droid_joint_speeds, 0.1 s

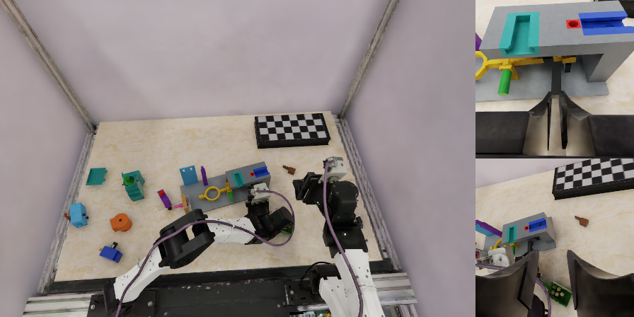R joints -3 37 31 -11 -13 14, 282 -272 226, 94 19 -29, 10 -95 -30, 43. L joints -69 142 96 -5 -75 -48, 332 -123 38, 96 18 -22, 19 -98 -1, 13. Camera -131 -43 983, 56 -3 -83, -6 -100 0

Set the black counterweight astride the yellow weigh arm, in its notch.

[0.00, 0.00, 0.00, 0.00, 0.00, 0.00, 0.52, 0.00, -0.01, 0.01, -0.06, 0.00, -0.07, 1.00]
